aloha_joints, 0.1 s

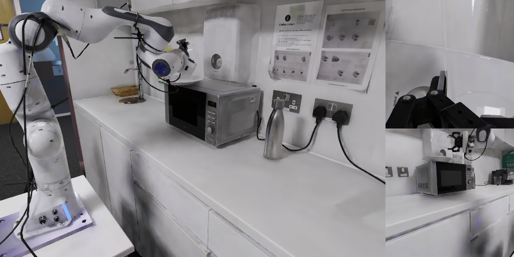R joints -7 -10 0 -120 121 132 -49, 677 44 418, 83 55 11, -22 14 97, 79. Camera -81 -937 483, 58 74 -35, 78 -62 0
[-0.122, -0.176, 0.003, -2.101, 2.103, 2.301, -0.851, 0.90]

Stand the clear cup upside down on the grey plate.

[-0.127, -0.115, 0.028, -2.037, 2.008, 2.195, -1.317, 0.44]
